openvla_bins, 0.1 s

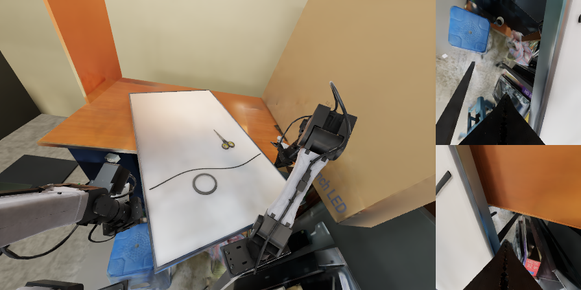R 277 101 775, -48 65 59, 87 25 43, 0. L -256 241 519, 10 55 83, 89 -42 17, 0. Camera 566, 16 -73 -66

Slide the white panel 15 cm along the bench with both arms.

128 128 127 129 128 128 0 128 128 128 128 128 128 0
